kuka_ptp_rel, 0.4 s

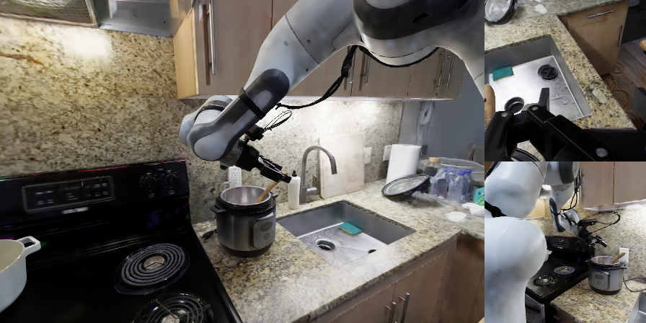R joints 11 29 16 -96 -50 75 -31, 537 20 334, -22 -87 -44, -95 29 -11, 85. Camera 4 423 537, 88 -42 -24, -43 -90 -1

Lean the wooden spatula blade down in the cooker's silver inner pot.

PTP_REL {A1 0.06, A2 -0.21, A3 -0.02, A4 -0.22, A5 0.05, A6 0.00, A7 0.00}
GRIP(84.9)
